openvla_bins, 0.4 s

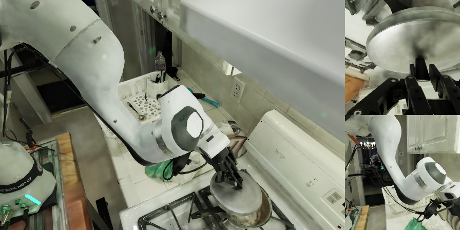R 194 200 578, 59 76 28, 35 -55 76, 22. Camera 712, 0 -72 -69

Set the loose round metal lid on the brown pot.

140 141 131 137 138 132 0
